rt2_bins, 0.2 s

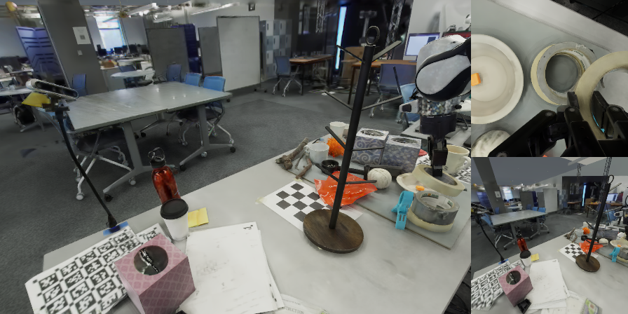R 523 -316 175, -25 0 -97, -32 94 8, 20. Camera 440 469 542, 70 -55 -46, -64 -77 -6

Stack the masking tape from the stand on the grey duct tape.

0 128 114 124 112 144 141 255
